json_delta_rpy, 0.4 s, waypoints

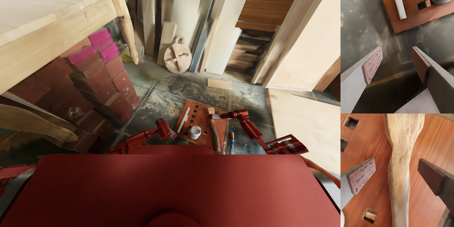R 581 -414 113, 44 0 -90, 0 -100 0, 67. L 398 13 180, 16 -15 -98, -68 -73 0, 45. Base. Camera 115 2 928, 53 0 -85, 0 -100 0

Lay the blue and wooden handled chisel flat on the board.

{"right": {"position": {"x": -74.3, "y": -69.7, "z": -1.7}, "rotation": {"roll": -0.2, "pitch": 2.7, "yaw": -5.9}}, "left": {"position": {"x": 0.0, "y": 0.0, "z": -0.1}}, "base": {"forward": 0.1, "left": 0.2, "turn_left": -0.1}}
